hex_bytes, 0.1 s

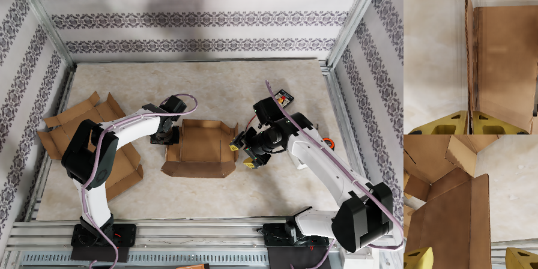R 106 800 389, -50 86 9, 68 45 -58, 49. L -145 922 512, -6 96 26, 100 7 -4, 1. Camera 966, -1 87 50, 100 2 0

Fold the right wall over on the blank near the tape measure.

81F8318A37F67FA80C775800800800800800800FFF
